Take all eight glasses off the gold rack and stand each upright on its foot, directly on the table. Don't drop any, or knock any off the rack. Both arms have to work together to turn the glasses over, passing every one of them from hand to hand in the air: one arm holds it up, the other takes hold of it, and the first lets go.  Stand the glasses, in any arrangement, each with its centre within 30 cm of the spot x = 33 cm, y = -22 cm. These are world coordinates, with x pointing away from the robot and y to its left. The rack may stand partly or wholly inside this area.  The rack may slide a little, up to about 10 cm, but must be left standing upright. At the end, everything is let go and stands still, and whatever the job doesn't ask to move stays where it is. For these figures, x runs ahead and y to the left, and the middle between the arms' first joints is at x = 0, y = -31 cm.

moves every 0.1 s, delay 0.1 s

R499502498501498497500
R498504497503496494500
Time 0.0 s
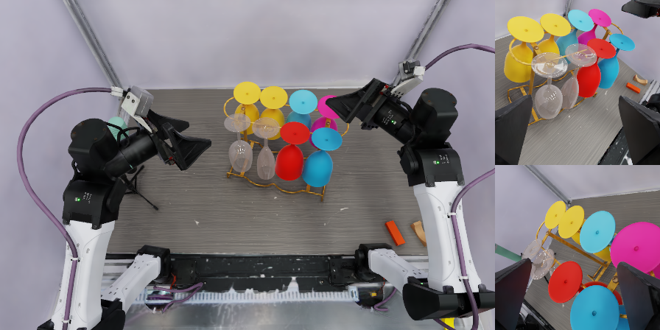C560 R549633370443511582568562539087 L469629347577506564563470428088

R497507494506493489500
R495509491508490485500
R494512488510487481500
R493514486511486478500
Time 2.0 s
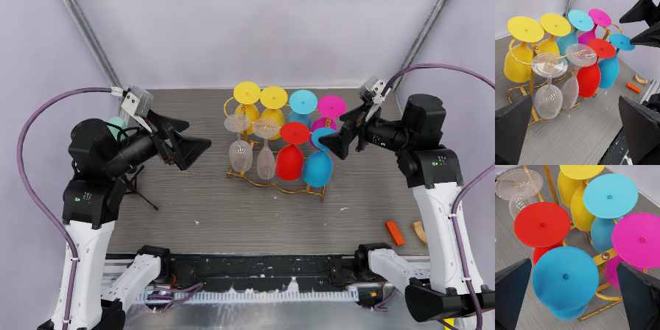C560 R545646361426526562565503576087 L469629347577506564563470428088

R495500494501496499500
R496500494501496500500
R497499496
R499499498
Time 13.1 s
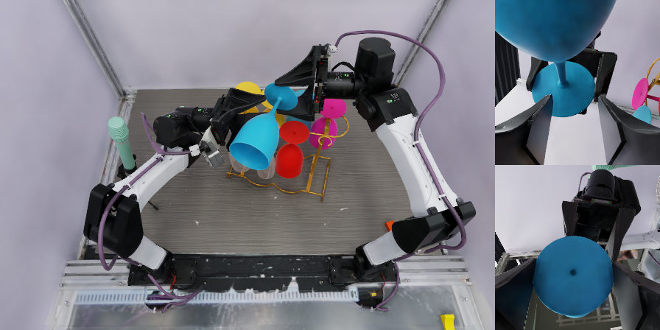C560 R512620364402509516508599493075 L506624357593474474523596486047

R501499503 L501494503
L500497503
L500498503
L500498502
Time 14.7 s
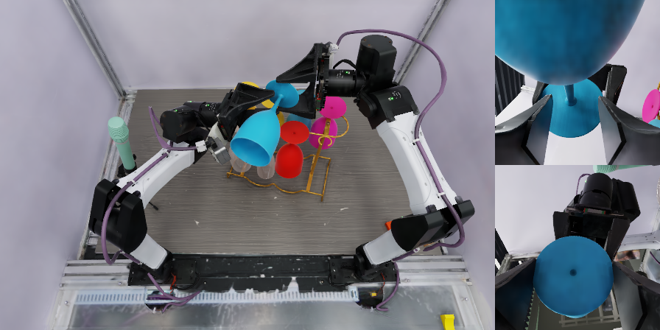C560 R512620365402509517508599492075 L512620356591472470525596486047

L505495495502502499500
L505497495
L504497496501502500500
L504496497501502500500
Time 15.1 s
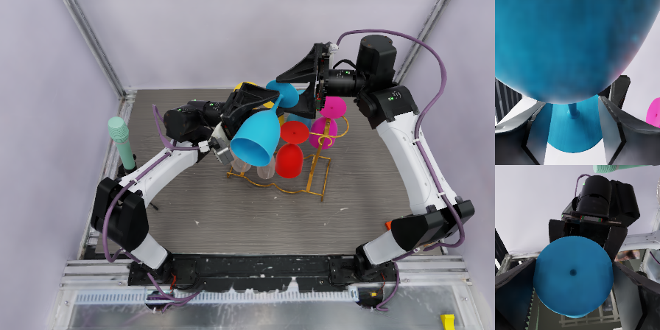C560 R512620365402509517508599492075 L513619354590472467526596488047

L503497498
L502500499
L501502499
hold
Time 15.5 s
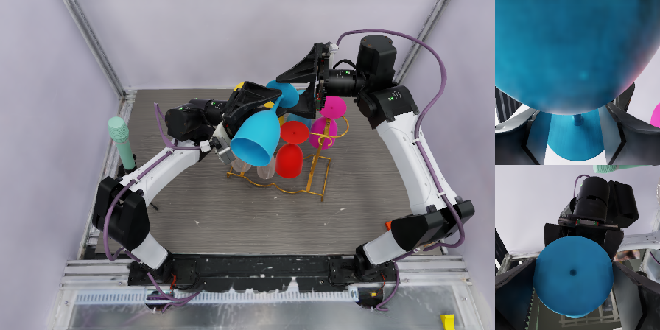C560 R512620365402509517508599492075 L514618354590471466526596488046

hold
L500502500
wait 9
L500501500500500500460
L500501500500500500460
L500501500500500500467
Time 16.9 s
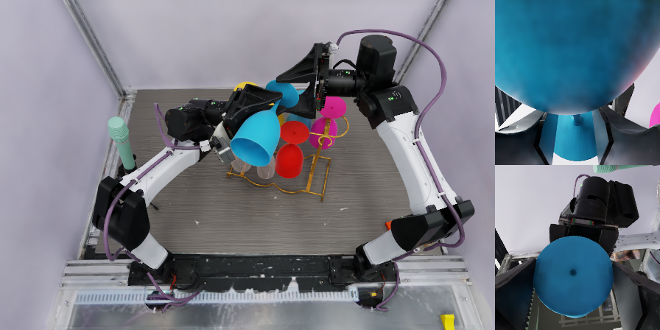C560 R512620365402509517508599492075 L514618354590472466526596488009

L500501500500500500492
L500501500501500500492
L500501500501500500492
R500500500500500500514
R500500500500500500513
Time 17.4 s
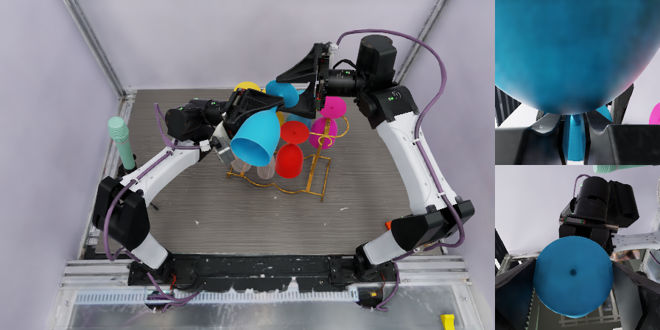C560 R512620365402509517508599492075 L514618354590472466526596487009

R500500500500500500512
hold
L499499499
L499498499
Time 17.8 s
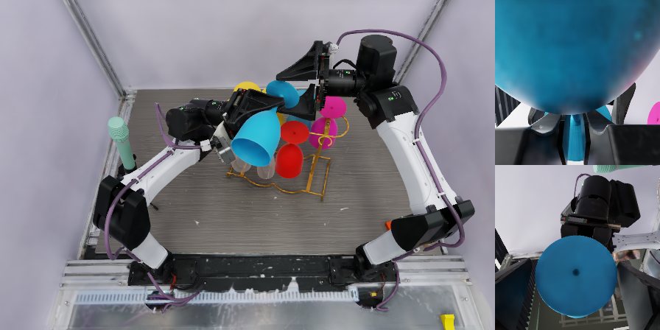C560 R512620365402509517508599492086 L514618354590472466525596488009

L499498499
R505500504500502500500 L498499497
R509500508500504500500 L497499495
R517501511500507500500 L489500502495498501492
R524501512500509500500 L481500509490496501492
R523502508502508500500 L478502522486494502492
R520503503504507499500 L476501533484493502492
